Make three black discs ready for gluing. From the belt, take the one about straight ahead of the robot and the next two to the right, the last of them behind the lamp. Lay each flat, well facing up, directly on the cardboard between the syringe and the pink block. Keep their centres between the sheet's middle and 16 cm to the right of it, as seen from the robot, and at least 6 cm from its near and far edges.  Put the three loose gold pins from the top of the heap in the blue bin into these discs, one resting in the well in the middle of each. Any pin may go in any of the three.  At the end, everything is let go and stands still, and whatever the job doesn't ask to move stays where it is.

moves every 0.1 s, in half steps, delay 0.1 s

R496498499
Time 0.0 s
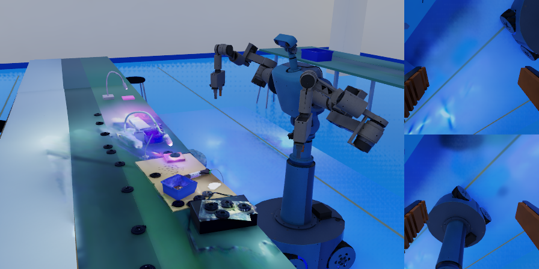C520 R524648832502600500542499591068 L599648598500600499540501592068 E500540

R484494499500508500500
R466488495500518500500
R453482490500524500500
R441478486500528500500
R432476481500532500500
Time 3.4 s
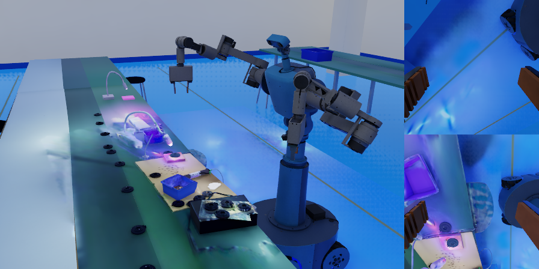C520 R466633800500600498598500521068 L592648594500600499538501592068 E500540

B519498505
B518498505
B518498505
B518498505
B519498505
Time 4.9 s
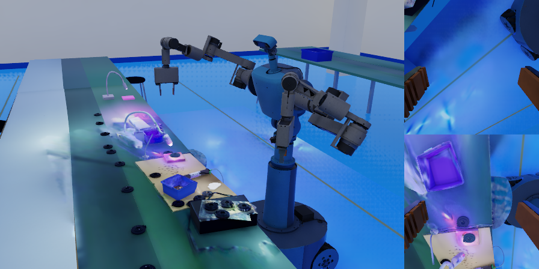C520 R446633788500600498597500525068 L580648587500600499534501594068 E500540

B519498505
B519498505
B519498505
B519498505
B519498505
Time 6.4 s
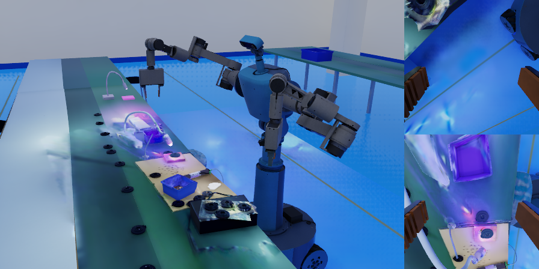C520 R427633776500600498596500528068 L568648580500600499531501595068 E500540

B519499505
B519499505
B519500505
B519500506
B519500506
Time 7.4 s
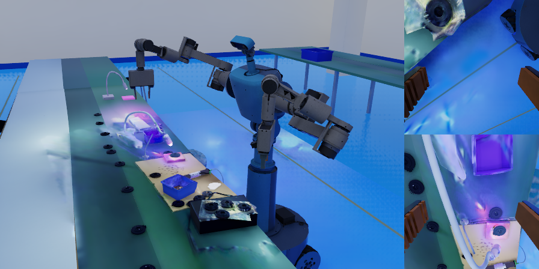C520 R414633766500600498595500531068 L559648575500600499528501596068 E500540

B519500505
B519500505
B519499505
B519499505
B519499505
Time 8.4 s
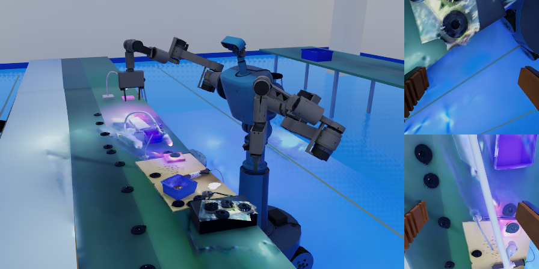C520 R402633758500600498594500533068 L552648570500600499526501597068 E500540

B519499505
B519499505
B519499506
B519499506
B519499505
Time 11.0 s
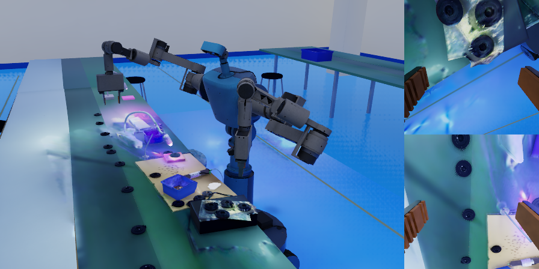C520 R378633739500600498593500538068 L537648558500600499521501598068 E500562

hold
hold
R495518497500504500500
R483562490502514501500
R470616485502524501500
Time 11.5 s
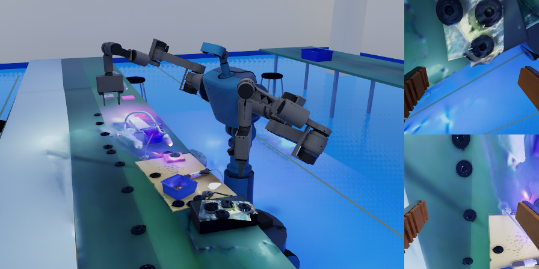C520 R376637738500600499594500534068 L537648558500600499521501598068 E500566

R468660484500532500500
R477684489501536498500
R489688496501534498500
R502672501500530500500
R509638505500522500500
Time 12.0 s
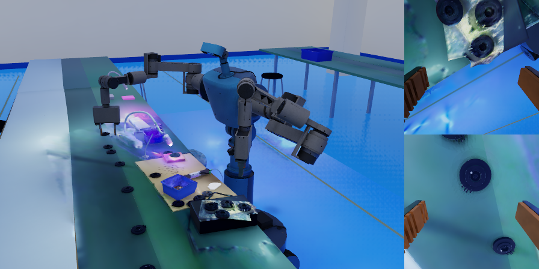C520 R370681734499600499600501503068 L537648558500600499521501598068 E500566

R510584506501512498500
R505532503
R500506500
hold
hold
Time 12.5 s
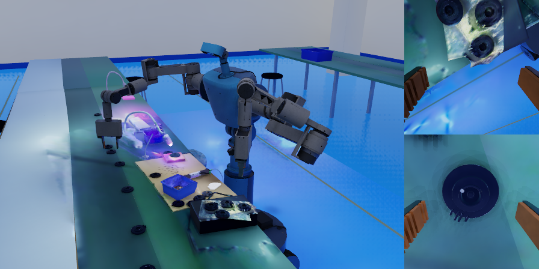C520 R371697735500600499600500495068 L537648558500600499521501598068 E500566

hold
R500508504
R497518510
R497522510
R499522506498500499500
R501520503
R502520501
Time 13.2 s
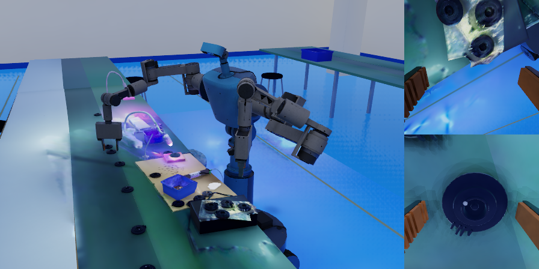C520 R371700736500600499600500495068 L537648558500600499521501598068 E500566

R500512500500500500478
R499502502500500500478
R500500500500500500493
R500500500500500500494
R500500500500500500494
R500500500500500500504
R500484500
R500468500
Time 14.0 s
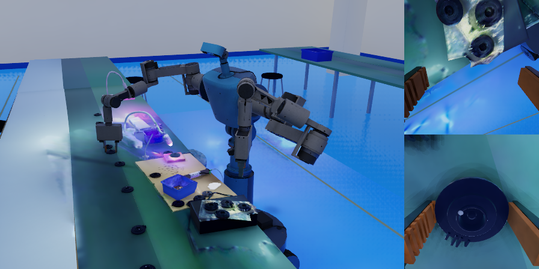C520 R371703737500600498600500495053 L537648558500600499521501598068 E500566

R505456496
R512448491
R509458492
R506472494
R505486496
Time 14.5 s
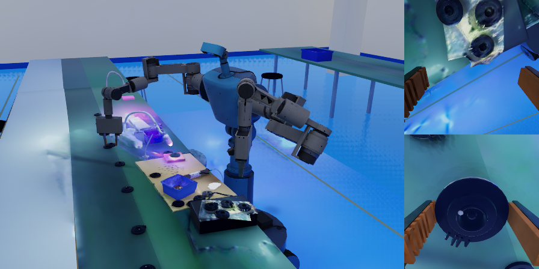C520 R372692735500600499600500495053 L537648558500600499521501598068 E500566

hold
hold
hold
R503502490500498500500
R516504465500488500500
R535508432502476501500
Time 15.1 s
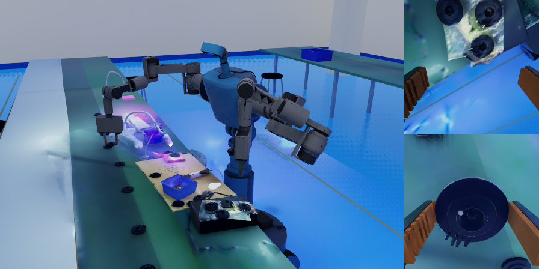C520 R373691733500600498600500497053 L537648558500600499521501598068 E500566

R555512400503468499500
R578514377503458499500
R598516363503452499500
R620514357503448499500
R643512354501442498500
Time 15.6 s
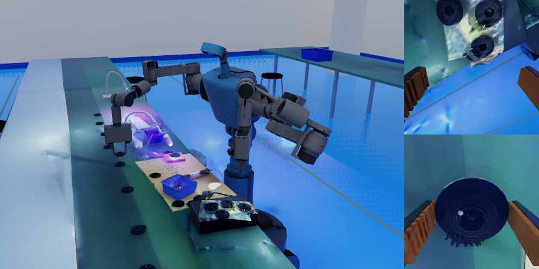C520 R394694703500600501594500533053 L537648558500600499521501598068 E500566

R655510363501442498500
R664506376500444500500
R669502392498446499500
R664500412498450499500
R651496430498456499500
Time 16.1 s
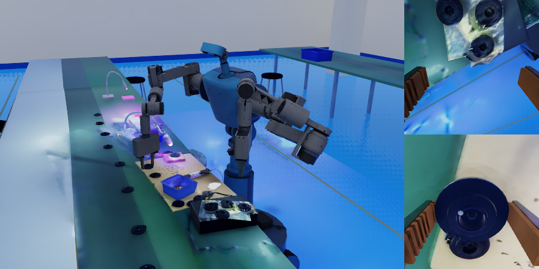C520 R432696673501600501569499573053 L537648558500600499521501598068 E500566

R630494448497464498500
R595494467497474501500
R557496482497484501500
R521500491498494499500
R503500499
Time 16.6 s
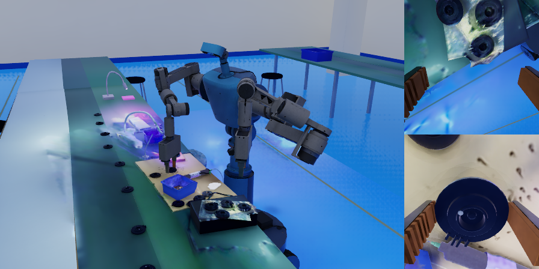C520 R462695661501600499544500590053 L537648558500600499521501598068 E500566

hold
hold
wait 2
R499510497
R499518497
R501520498
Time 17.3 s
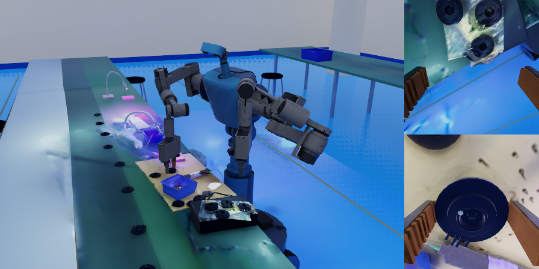C520 R462696661501600499544500590053 L537648558500600499521501598068 E500566

R501522498
R501520498502498501500
R500516500
R502514501
R500512500
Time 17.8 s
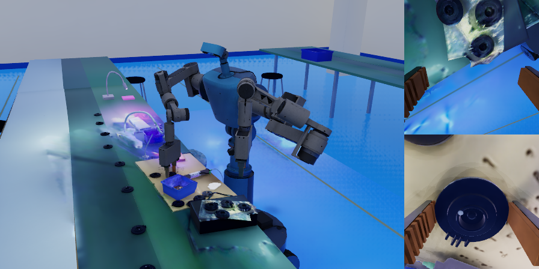C520 R462701660500600500544500590053 L537648558500600499521501598068 E500566

R501506498500500500514
R503500499500500500510
R500500500
hold
hold
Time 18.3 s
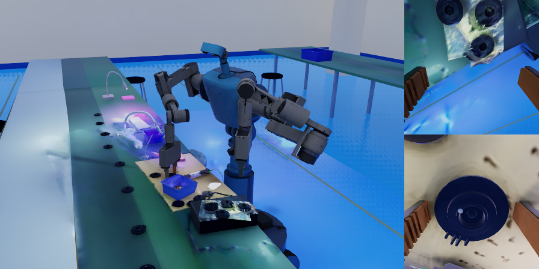C520 R462703660500600500544500590064 L537648558500600499521501598068 E500566

hold
R500484500
R500468500
R494456503
R485448505
R485458505
R488472505
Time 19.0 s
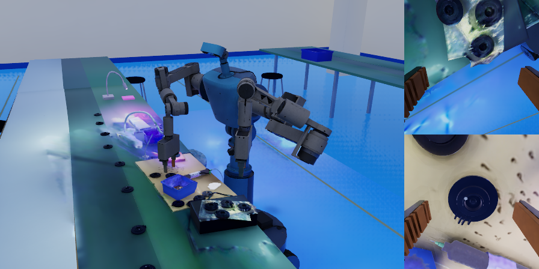C520 R461694660500600499543500590064 L537648558500600499521501598068 E500566

R494486503
hold
hold
hold
R469504505501504498500
R388512525501514498500
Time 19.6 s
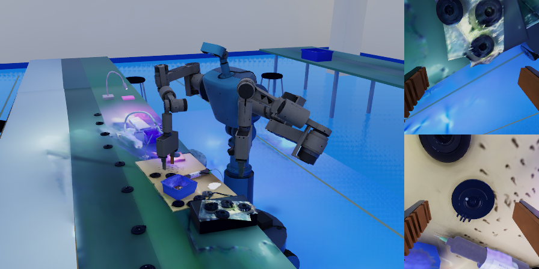C520 R458690661501600500544500590064 L537648558500600499521501598068 E500566

R300522562500524500500
R250526604500532500500
R248524638500534500500
R294520642499530502500
R372512604499522502500
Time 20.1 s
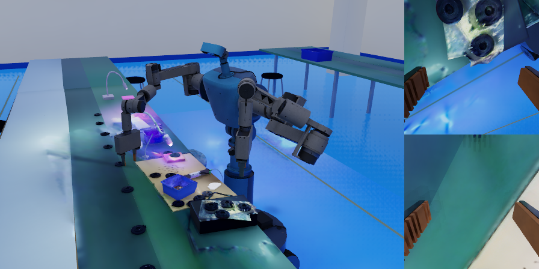C520 R403696685500600500563500578064 L538648558500600499521501598068 E500566

R451504543500510500500
R493500508
hold
hold
hold
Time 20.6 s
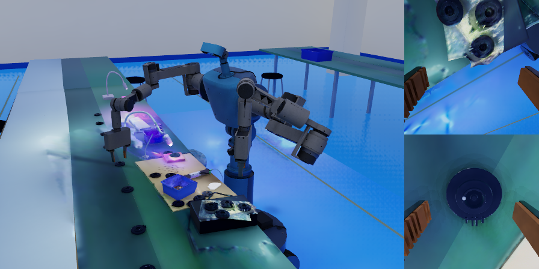C520 R392697695500600499568501573064 L537648558500600499521501598068 E500566

hold
R499510502500498500505
R500518504500498500505
R500522504
R498522503
R499520502
R500518500
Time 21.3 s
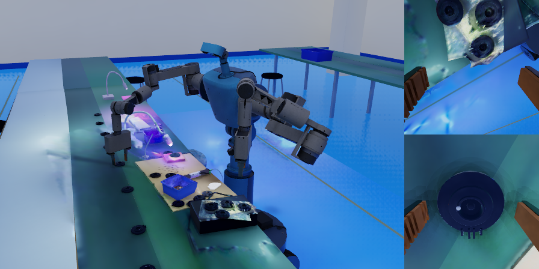C520 R392701696501600499568500573067 L537648558500600499521501598068 E500566

R501510498498500499479
R500504500498500499479
R500500500500500500493
R500500500500500500494
R500500500500500500494
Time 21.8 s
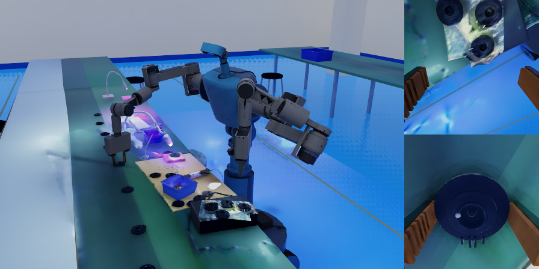C520 R392703696501600499568501573053 L537648558500600499521501598068 E500566

R501484498500500500504
R500468500
R505454499
R514448496
R513460498
R508472498
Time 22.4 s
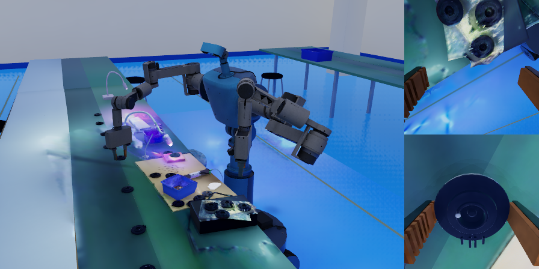C520 R394695695501600498568501573053 L537648558500600499521501598068 E500566

R504486498
hold
hold
hold
R515502495502490501500
R554510474503468499500
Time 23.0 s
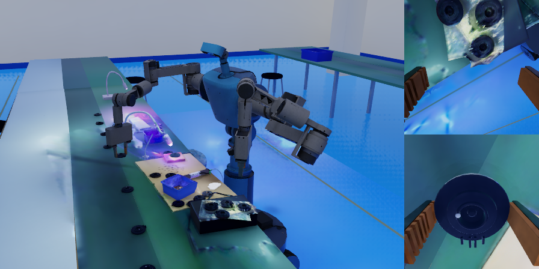C520 R395691695500600498567501574053 L537648558500600499521501598068 E500566

R603518453505440499500
R646522444504418500500
R675520444503404499500
R689514457501398498500
R687506472499402497500
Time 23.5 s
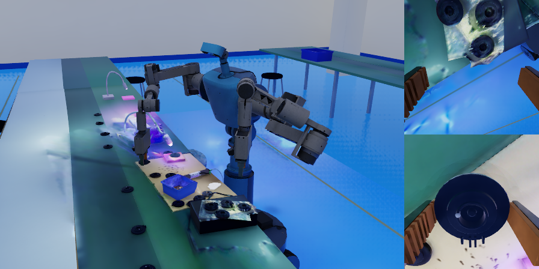C520 R431695683501600502503498600053 L537648558500600499521501598068 E500566

R666500485497414498500
R629496494495434497500
R576496500497462498500
R528498500500486500500
R504500500
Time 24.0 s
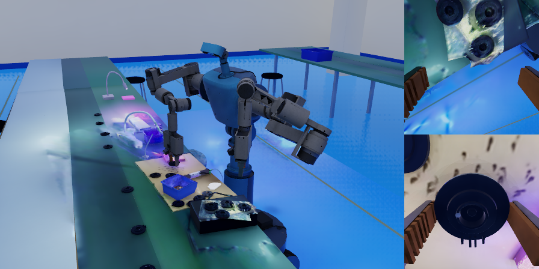C520 R465695680501600500445501583053 L537648558500600499521501598068 E500566

hold
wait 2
R501508498
R501518498
R500520500497500501500
R500520500
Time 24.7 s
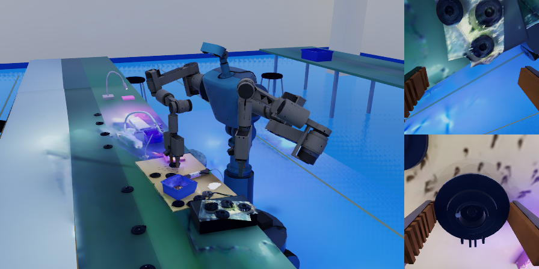C520 R465698680501600500444500583053 L537648558500600499521501598068 E500566

R498520499
R498518499
R500514500
R500510500
R501506498500500500514
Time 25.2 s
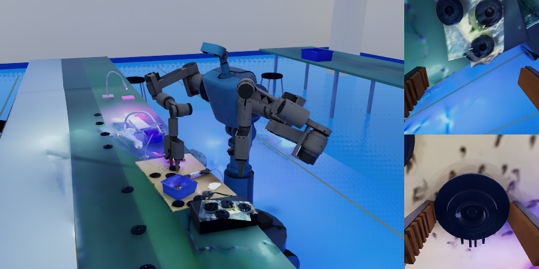C520 R465702680501600500444501583053 L537648558500600499521501598068 E500566

R501502498500500500510
hold
hold
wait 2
R500480500
R499462502
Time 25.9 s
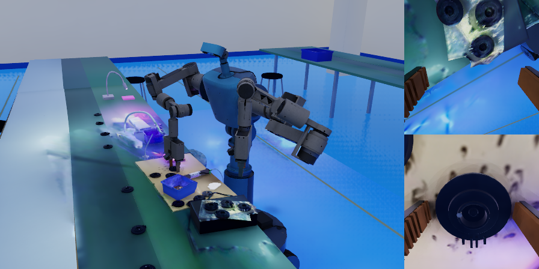C520 R465702680501600500444501583064 L537648558500600499521501598068 E500566

R498442508
R496424514
R495414525
R493410533
R492410537
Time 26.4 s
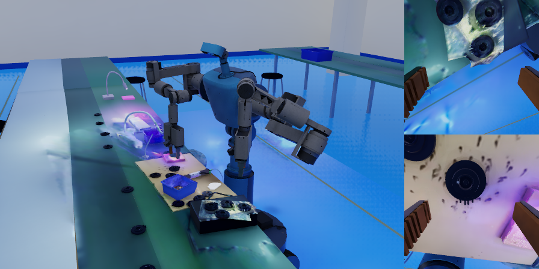C520 R465686683501600499444501583064 L537648558500600499521501598068 E500566

R491410539
R491410539
R492410537
R492410537
R492410537
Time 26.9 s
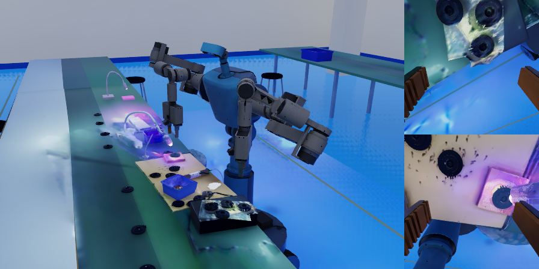C520 R463662694501600499444501583064 L537648558500600499521501598068 E500566

R493420533
R495432529
R497452521
R496466514
R497484505
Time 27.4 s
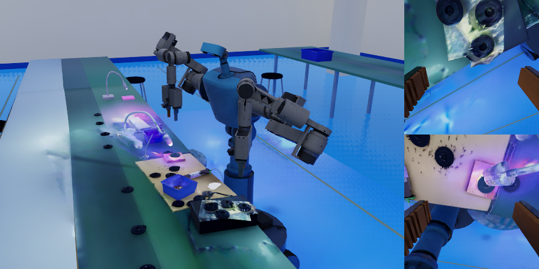C520 R462642703500600499444501583064 L537648558500600499521501598068 E500566

hold
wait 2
B502495495
B503490489
B503485484
B504482482
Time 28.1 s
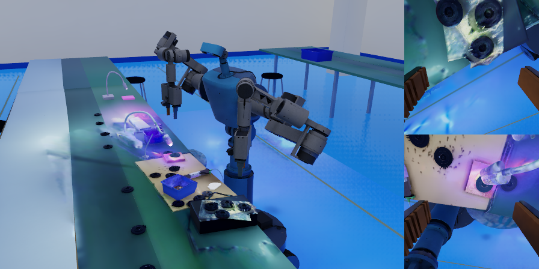C520 R461640704500600499445501583064 L536648559500600499522501598068 E500566

B504481480
B504482480
B504482480
B504482480
B504482481
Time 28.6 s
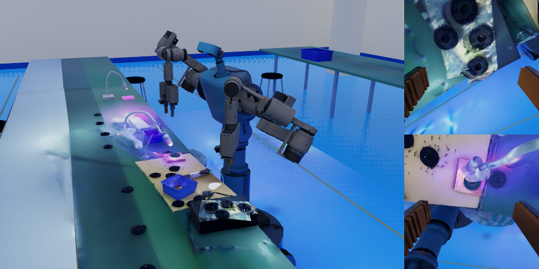C520 R457640713500600499449501586064 L524648565500600499526501596068 E500566

B504481481
B504481481
B504481480
B504481480
B504482480
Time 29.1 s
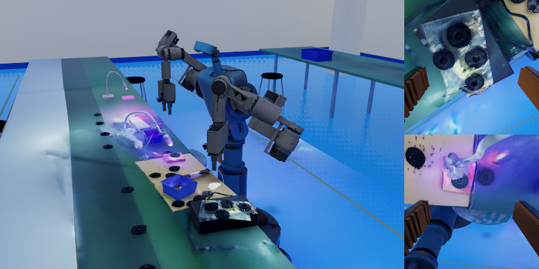C520 R453640722500600499452501588064 L515648571500600499531501595068 E500566

B504482480
B504482480
B503487486
B502491492
hold
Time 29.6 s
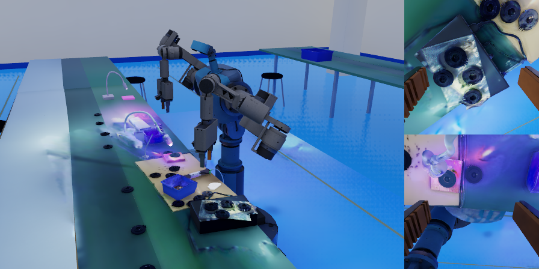C520 R450640732500600499457501590064 L503648578500600499535501594068 E500566

hold
hold
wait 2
L496500499
L482500497500494500500
L461500496499490502500
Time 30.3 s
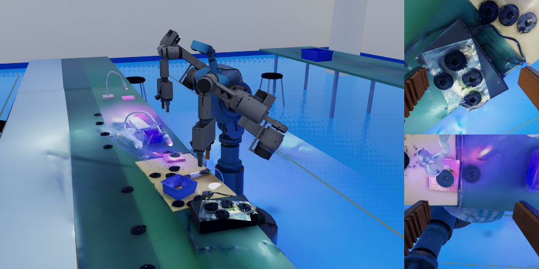C520 R450640733500600499458501591064 L502648578500600499535501594068 E500566

L442502495497486501500
L425506494497482501500
L410512499497480503500
L396520507497478503500
L385528513499478504500
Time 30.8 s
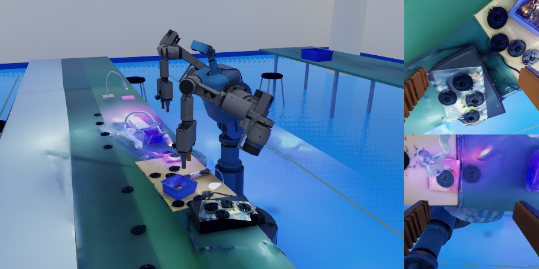C520 R450640733500600499457501590064 L482650577498600497518503598068 E500566

L377538523499476504500
L374550537498476506500
L375562550498476506500
L380570560499476504500
L388576572498478506500
